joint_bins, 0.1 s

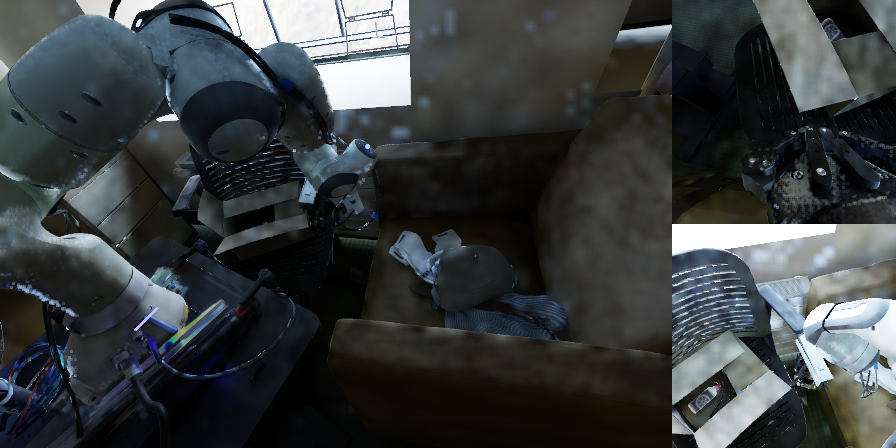R joints -45 69 29 -103 -7 138 43, 482 -17 112, -26 55 -80, 90 43 0, 0. Camera 24 -560 797, 51 50 -70, 52 -83 -21

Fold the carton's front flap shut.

128 126 129 125 128 129 129 0
